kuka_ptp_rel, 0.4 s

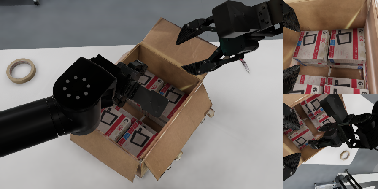R joints -56 -58 37 -113 -12 30 71, 517 -155 338, 28 61 -74, 90 8 42, 50. L joints -79 21 -93 -94 -18 32 -58, 561 -47 151, 41 -24 -88, -63 62 -46, 73. Camera 156 -13 838, 48 -7 -88, -14 -99 0

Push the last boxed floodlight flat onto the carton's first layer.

R: GRIP(50.3)
L: PTP_REL {A1 -6.39, A2 5.74, A3 3.53, A4 -15.81, A5 1.01, A6 8.06, A7 -9.69}
L: GRIP(78.4)
